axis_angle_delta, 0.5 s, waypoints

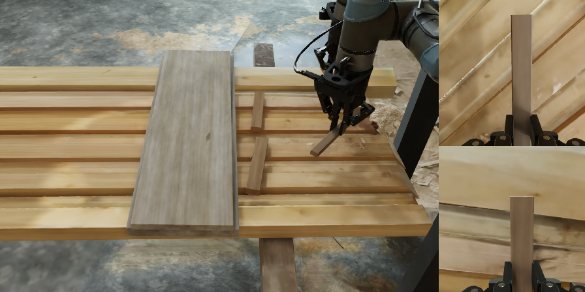R 365 48 80, 2 -4 -100, -93 -37 0, 22. L 344 264 73, 0 0 -100, 89 -45 0, 19. Camera 441 1090 700, 17 -73 -66, -97 -24 1

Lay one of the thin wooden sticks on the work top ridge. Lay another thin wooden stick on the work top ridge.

right position: 2.9 -2.8 -0.2; rotation: -0.02 0.05 1.00 29.2; gripper: 0.0
left position: 0.1 6.1 -0.6; rotation: -0.01 -0.01 -1.00 26.9; gripper: 0.0
